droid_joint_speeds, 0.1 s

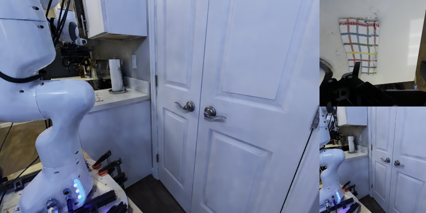R joints 61 -9 2 -123 5 137 -10, 539 -269 228, 35 -12 -93, 34 94 0, 88. Camera -500 63 330, 64 -69 -34, -73 -68 -1

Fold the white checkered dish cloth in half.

done
